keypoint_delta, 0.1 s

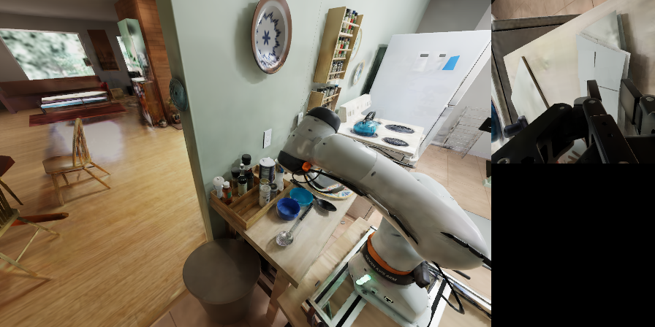R 640 590 791, 75 57 34, -51 82 -24, 24. Camera 645, 0 56 83, 100 -1 0

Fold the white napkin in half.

R507433504472546488466528485
